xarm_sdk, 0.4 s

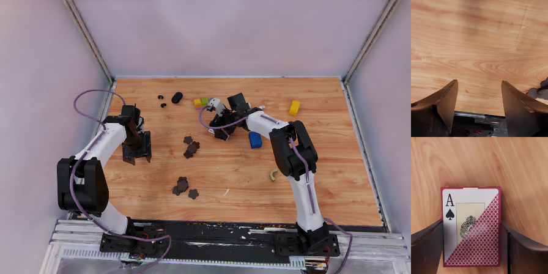R 461 -14 22, 31 64 -70, 90 -44 0, 65. L 287 288 83, 16 3 -99, 17 -99 -1, 52. Camera -144 -19 973, 51 6 -86, 2 -100 -5
right.set_servo_cartesian([460.7, -13.6, 22.1, -179.7, -45.3, 63.8])
right.set_gripper_position(600)
left.set_servo_cartesian([287.1, 287.7, 83.0, -179.6, -9.1, 9.4])
left.set_gripper_position(487)

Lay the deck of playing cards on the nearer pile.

right.set_servo_cartesian([430.5, 3.1, 67.9, -179.6, -45.2, 63.6])
right.set_gripper_position(481)
left.set_servo_cartesian([287.3, 287.7, 83.1, -179.6, -9.1, 9.4])
